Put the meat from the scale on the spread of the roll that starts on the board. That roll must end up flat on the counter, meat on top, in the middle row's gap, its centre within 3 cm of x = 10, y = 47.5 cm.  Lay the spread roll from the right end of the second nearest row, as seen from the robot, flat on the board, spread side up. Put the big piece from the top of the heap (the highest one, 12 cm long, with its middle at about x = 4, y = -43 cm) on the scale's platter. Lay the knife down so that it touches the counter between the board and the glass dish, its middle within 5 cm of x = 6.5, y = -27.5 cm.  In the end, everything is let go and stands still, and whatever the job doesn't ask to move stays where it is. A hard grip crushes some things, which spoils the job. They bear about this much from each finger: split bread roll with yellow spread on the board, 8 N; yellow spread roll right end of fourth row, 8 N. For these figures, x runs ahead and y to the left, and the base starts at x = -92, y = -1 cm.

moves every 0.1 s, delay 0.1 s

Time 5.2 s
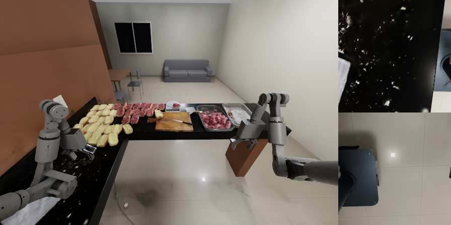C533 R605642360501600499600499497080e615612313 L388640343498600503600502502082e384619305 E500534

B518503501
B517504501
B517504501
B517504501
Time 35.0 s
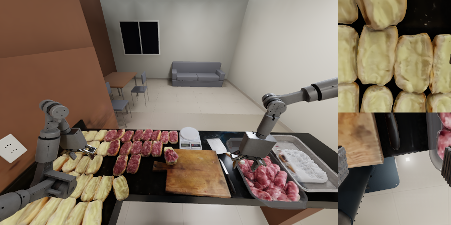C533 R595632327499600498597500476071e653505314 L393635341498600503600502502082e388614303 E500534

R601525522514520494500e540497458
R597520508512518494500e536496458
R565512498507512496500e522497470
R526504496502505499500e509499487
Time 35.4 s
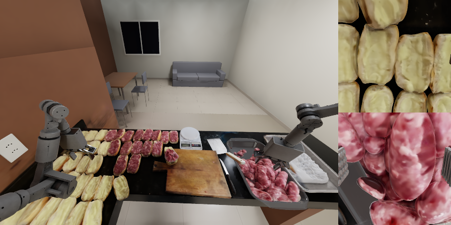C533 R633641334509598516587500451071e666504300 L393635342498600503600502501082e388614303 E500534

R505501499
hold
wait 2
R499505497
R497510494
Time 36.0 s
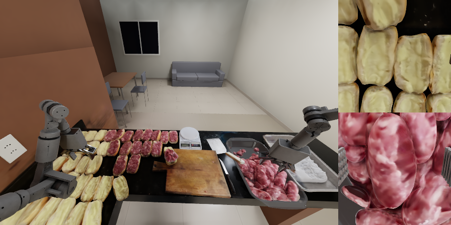C533 R636642334510598517586500449071e668504298 L393635341498600503600502501082e388614303 E500534

R497512494500499499500
R497512493
R497513493
R497513493
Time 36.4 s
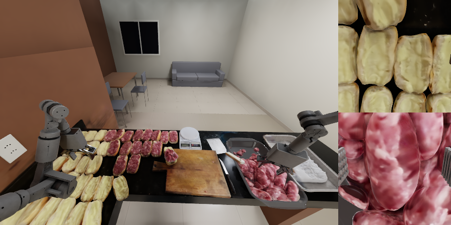C533 R635647332510598517586500449071e666506302 L393635341498600503600502501082e388614303 E500534

R498508495
R499508498e492501510
R500512499e491504513
R501514497
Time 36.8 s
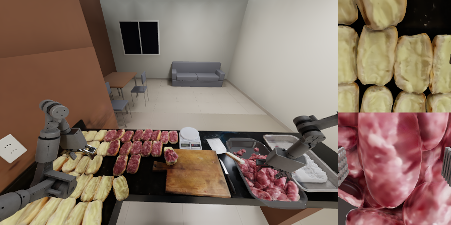C533 R634651330510598517586500449071e664508306 L393635341498600503600502501082e388614303 E500534

R500515498
R500512499
R499508499
R500506500
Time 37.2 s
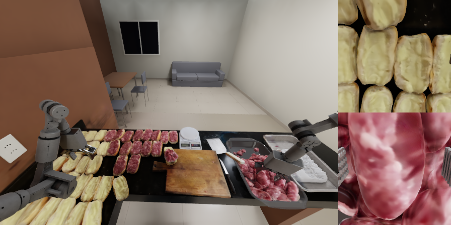C533 R634656329510598517586500450071e662511310 L393635341498600503600502501082e388614303 E500534

R500503500500499500460
R500501499500499500460
R500500500500500500465
R500500500500500500484
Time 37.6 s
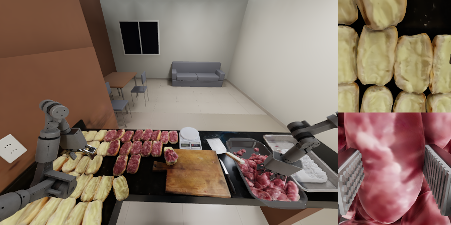C533 R634657329510598517586500450041e662512310 L393635341498600503600502501082e388614303 E500534

R500500500500499500491
R500500501500499500493
R500500501500500500493
R500500500500500500493
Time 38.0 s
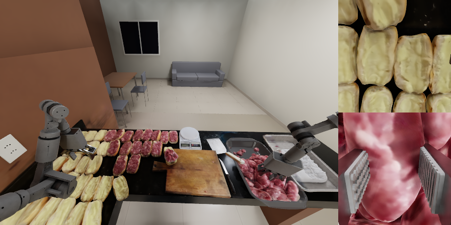C533 R634657329510598516586500450035e662512310 L393635341498600503600502501082e388614303 E500534

R500483501
R499467502
R499457510e506468474
R500454516e506470471
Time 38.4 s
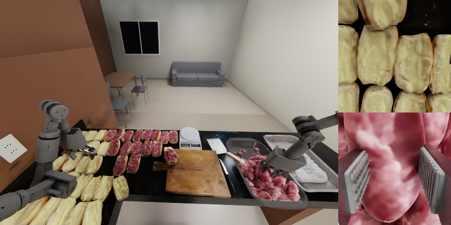C533 R634649329510598516587499450035e664506305 L393635341498600503600502501082e388614303 E500534

R499460518
R500470516
R500484509
R499496504
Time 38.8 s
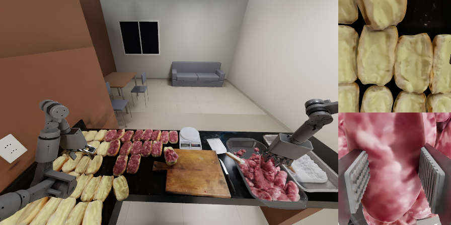C533 R634634335510598516587499450035e666498296 L393635341498600503600502501082e388614303 E500534

hold
hold
R500499506501499499490e498500503
R497497523503495497490e493502510
R491493546505490496490e487504520
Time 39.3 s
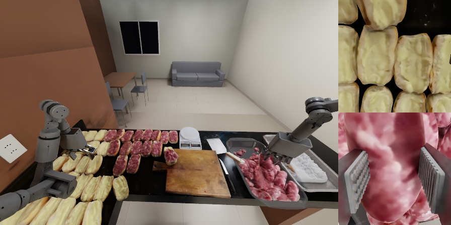C533 R634633338511598518587499452035e665498297 L393635341498600503600502501082e388614303 E500534

R483490566507487495490e480508529
R472488579508485493490e474512537
R459487587509483493490e467518542
R444486591510482494490e462523545
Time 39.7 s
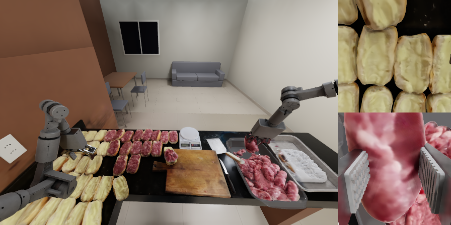C533 R625628368515594531595495471035e656502309 L393635341498600503600502501082e388614303 E500534

R430487588509482496490e457529545
R423492577507485497490e454535542
R418497566505487499490e451541539
R416504552502488501490e450545534
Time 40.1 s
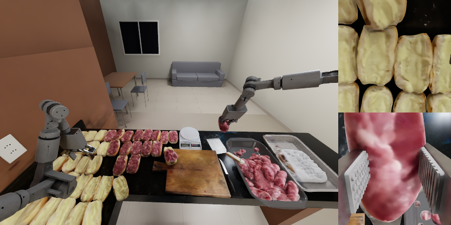C533 R596623405511588547599491495035e638515327 L393635341498600503600502502082e388614303 E500534

R422512536499491502490e450546527
R428519521497494503490e451547520
R436526510494496503490e453546514
R447531499492496503490e458542508
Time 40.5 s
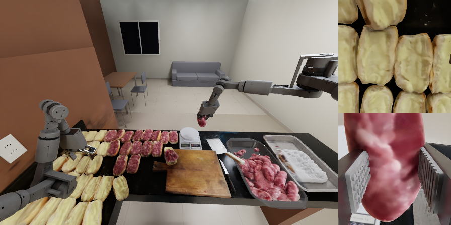C533 R565627420503589546600493507035e618534338 L393635341498600503600502502082e388614303 E500534

R455532491491498504490e464537504
R466530487491499503490e471530501
R477524488493499502490e479521499
R486515491496499502490e489512499
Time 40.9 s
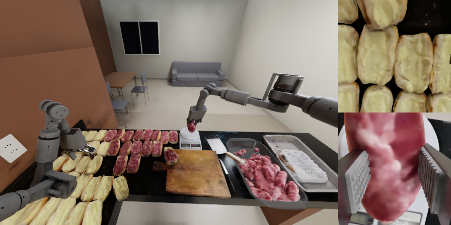C533 R548640417498594535599498511035e604548340 L393635341498600503600502502082e388614303 E500534

R494505496e497505500
hold
hold
hold
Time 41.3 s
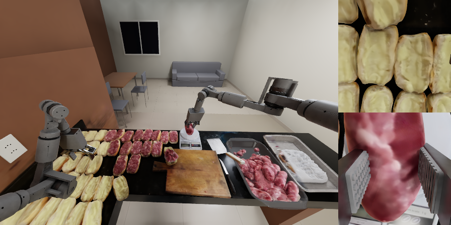C533 R546643415496595532599500512035e601551340 L393635341498600503600502502082e388614303 E500534

hold
R500506500
R500513500
R500514500
R500510499
R500510500
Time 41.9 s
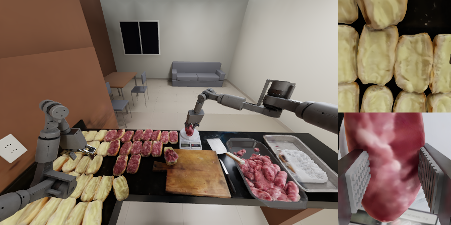C533 R546647415496594533599500512035e601553340 L393635341498600503600502502082e388614303 E500534

R499512501501500499504
R499511499500501499490
R500507499500500500493
R500505500500500500493
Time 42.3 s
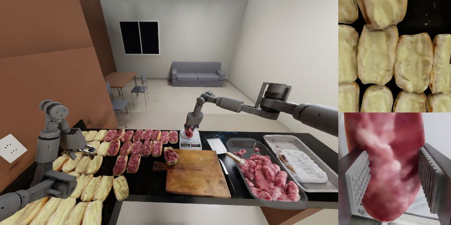C533 R546651415497594533599499511035e599556339 L393635341498600503600502502082e388614303 E500534

R500503500500500500540
R500501500500500500540
R500500500500500500533
R500500500500500500515
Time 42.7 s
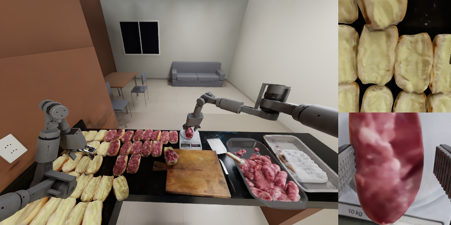C533 R546652415497594533599499511066e599556339 L393635341498600503600502502082e388614303 E500534

hold
hold
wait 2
R500480499
R501461498
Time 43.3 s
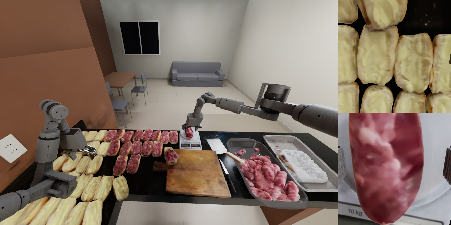C533 R546651415498594533599499511073e600555339 L393635341498600503600502502082e388614303 E500534

R504452489
R507452477
R509460476
R509470479
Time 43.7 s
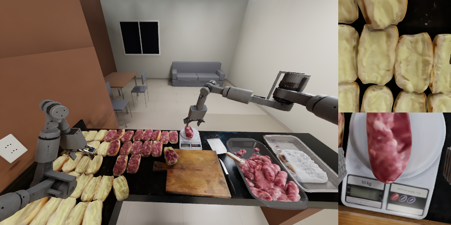C533 R547632408497594533599499511073e608545340 L393635341498600503600502502082e388614303 E500534

R505484489
R501496499
hold
hold
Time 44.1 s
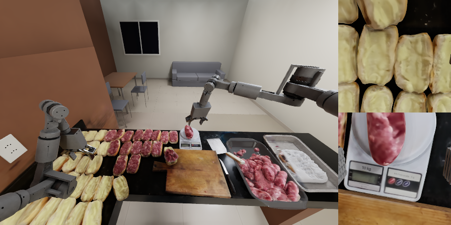C533 R549626403497594533599499511073e613541339 L393635341498600503600502502082e388614303 E500534

L505500503e502499502
L519501512501501500500e507497506
L538502523501502499500e515494511
L556503530501503499500e522490517
L571503534502503499500e527486520
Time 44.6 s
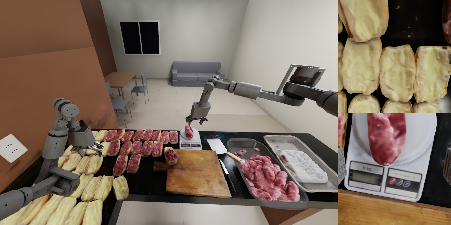C533 R549626403497594533599499511073e613541339 L403636348499600504600501501082e392612306 E500534

L584504533502503500500e533483523
L594506529502502500500e538479524
L599509523502501501500e541476523
L595511516503499502500e542473521
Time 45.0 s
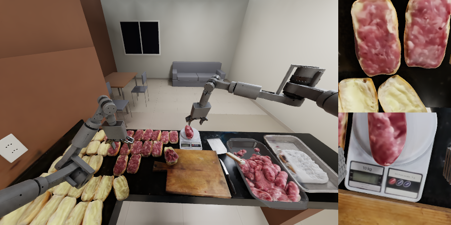C533 R549626403497594533599499511073e613541339 L441639362500600507600500499082e406604315 E500534

L591512511504496502500e544471518
L581513510506493503500e543470514
L570513510507492503500e542469511
L558511511508491502500e539471507
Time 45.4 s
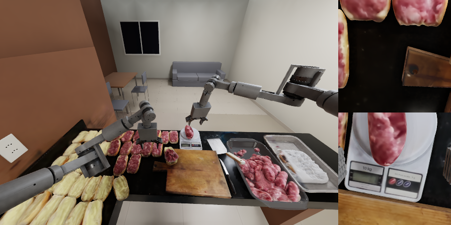C533 R549626403497594533599499511073e613541339 L479645367497599513600502508082e424592322 E500534

L547509513508490502500e535473504
L536506516509490501500e531476502
L525503516508491501500e524481500
L519500513506494500500e518485499
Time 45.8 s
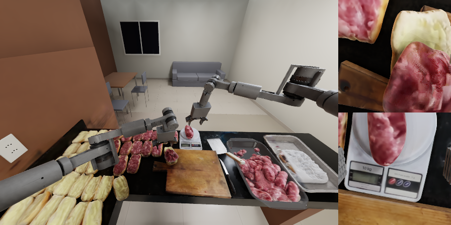C533 R549626403497594533599499511073e613541339 L498649373493597524597501523082e438582324 E500534

L510498508504497500500e509492500
L503499503e503497500
hold
hold
